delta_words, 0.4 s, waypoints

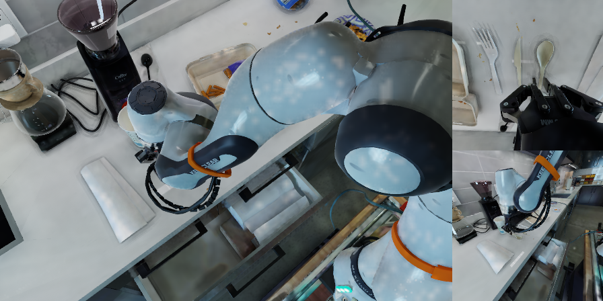R -174 814 399, -11 98 16, -77 2 -64, 22. Camera 836, 0 89 45, 100 0 0

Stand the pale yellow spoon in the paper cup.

R left 7 down 7 away 1 ccw 1 tipleft 1 close 1
